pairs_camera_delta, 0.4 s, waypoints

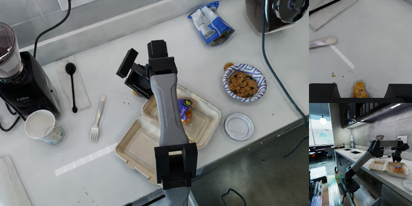R -44 -39 855, -55 13 82, 37 -85 38, 25. Camera 776, 0 -41 -91

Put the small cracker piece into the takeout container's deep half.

position x=+4 y=-19 z=-57 rotation rx=+3.2 ry=+1.4 rz=+2.4 grip=-5
